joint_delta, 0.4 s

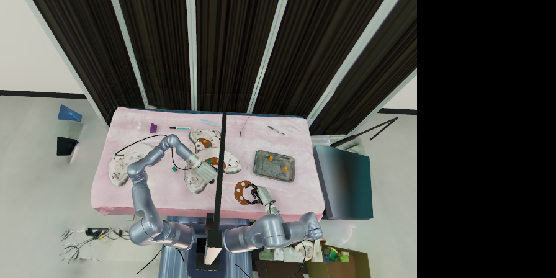R joints 12 -94 -7 -67 -98 77 33, 280 -213 63, 6 95 -30, 96 3 27, 64, tips -24 82 131, -37 138 141, -40 79 98, -50 82 79, -68 78 74. L joints -63 -91 -66 -58 51 -79 135, 351 15 184, 43 -10 -90, -71 -65 -27, 82, tips -8 74 133, 4 146 142, 15 78 86, 28 81 72, 46 79 68. Camera -146 24 1382, 51 0 -86, 4 -100 3

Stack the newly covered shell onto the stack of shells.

R601558481503463452478506t500500500i500500500 L499513522443520688350484t500500500i500500500m500500500r500500500
